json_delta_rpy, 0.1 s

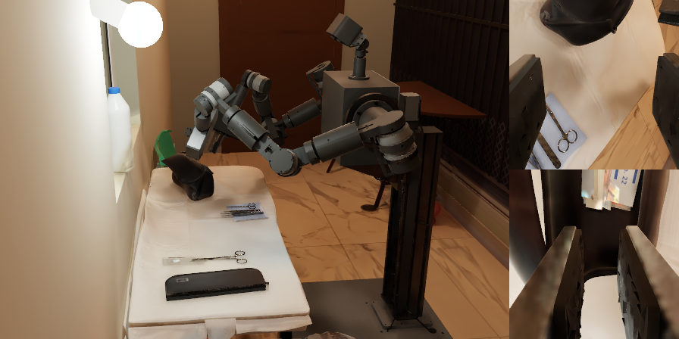R 470 -276 169, 47 17 -87, -81 -30 -50, 11. L 512 21 277, 2 -78 -63, -41 -58 71, 40. Camera 526 1775 833, -10 -93 -34, -99 10 0

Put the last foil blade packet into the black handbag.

{"right": {"position": {"x": 0.6, "y": -0.5, "z": -2.4}, "grip": 0.12}, "left": {"grip": 0.46}}
